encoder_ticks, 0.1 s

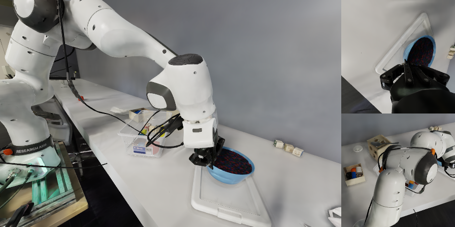R joints -40 30 -21 -100 43 139 18, 417 -599 78, 39 -10 -92, 89 -23 40, 4. Camera 63 -749 370, 67 67 -32, 71 -70 5
1593,2388,1807,909,2541,3635,2249,4

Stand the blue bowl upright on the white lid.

1587,2381,1815,892,2563,3655,2227,0
